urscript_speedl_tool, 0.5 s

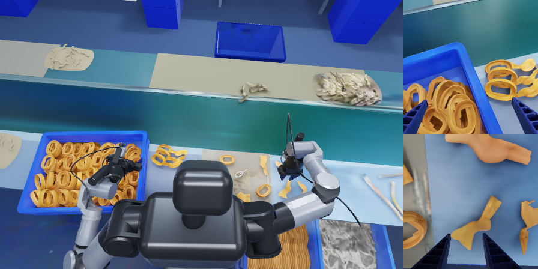R 487 1205 360, 2 99 -15, 100 -2 2, 42. L -332 1057 435, 21 58 78, 95 5 -30, 103. Camera 1275, 2 88 47, 100 -2 0

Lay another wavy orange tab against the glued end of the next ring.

speedl(in_tool([-0.010, 0.059, 0.032, 0.11, 0.02, 0.53]), a=5) # right
rq_move(151) # right
speedl(in_tool([0.000, 0.000, 0.000, 0.00, 0.00, 0.00]), a=5) # left
rq_move(0) # left
